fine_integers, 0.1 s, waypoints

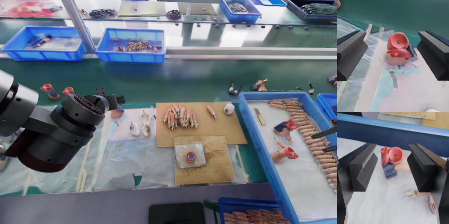R 330 -411 155, -12 67 -74, 99 17 -1, 34. L 542 322 106, 60 25 -76, 31 -95 -6, 57. Camera 205 115 563, 53 -6 -85, -5 -100 4
32957,-41098,15530,-16102,-19073,-6181,3433,54156,32227,10567,-27721,-4089,-10039,5708

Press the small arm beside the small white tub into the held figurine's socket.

32710,-41213,15213,-16162,-19111,-6226,3419,54224,32882,9912,-28486,-2195,-10640,5621
